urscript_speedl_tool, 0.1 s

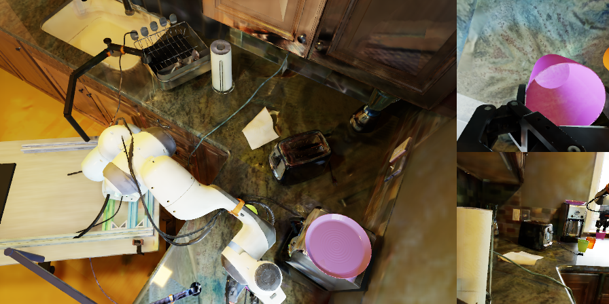R 115 1151 55, -1 100 2, 14 -2 99, 78. Camera 1281, 2 89 45, 100 -2 0

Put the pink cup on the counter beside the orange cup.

speedl(in_tool([-0.007, 0.006, 0.106, 0.00, 0.00, 0.00]), a=5)
rq_move(146)
